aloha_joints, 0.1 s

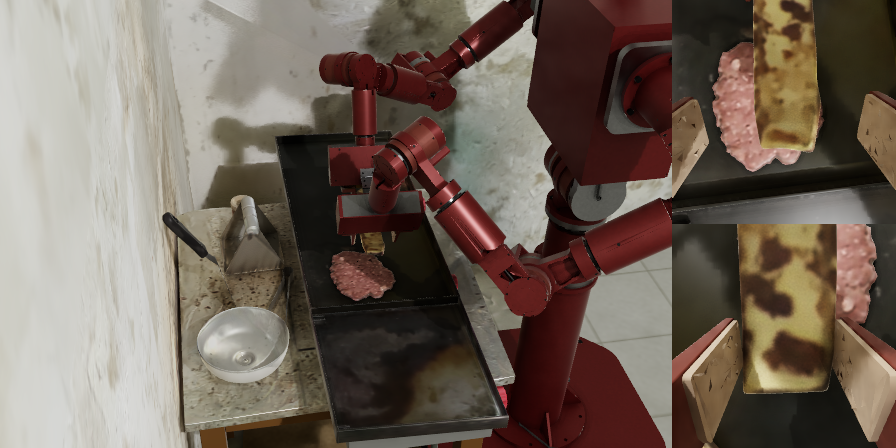R joints 148 -102 -110 -62 34 105 -51, 428 -5 156, 2 42 -91, 100 -6 0, 40. L joints 35 98 -56 -79 -52 105 38, 438 100 194, -3 -50 -87, -100 5 0, 68. Camera 685 1262 1143, -12 -78 -61, -99 15 0
[0.606, 1.713, -0.980, -1.375, -0.903, 1.829, 0.656, 0.92, 2.587, -1.787, -1.915, -1.076, 0.593, 1.840, -0.891, 0.54]

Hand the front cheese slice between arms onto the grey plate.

[0.617, 1.707, -0.943, -1.365, -0.913, 1.788, 0.654, 0.87, 2.587, -1.787, -1.915, -1.076, 0.593, 1.840, -0.891, 0.49]
